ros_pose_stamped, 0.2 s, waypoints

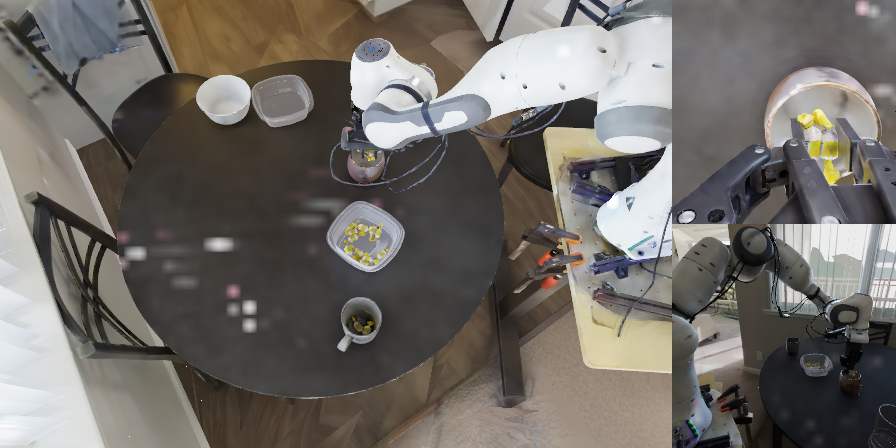R 650 -142 118, -4 -2 -100, 100 -1 -4, 28. Camera 680 552 1053, 4 -46 -89, -100 -7 -1
pose: {position: {x: 0.6503, y: -0.1420, z: 0.1178}, orientation: {x: -0.712, y: -0.702, z: 0.021, w: 0.005}}
gripper: {position: 0.0284}

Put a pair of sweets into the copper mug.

pose: {position: {x: 0.6554, y: -0.1406, z: 0.0861}, orientation: {x: -0.705, y: -0.709, z: 0.003, w: 0.001}}
gripper: {position: 0.0001}
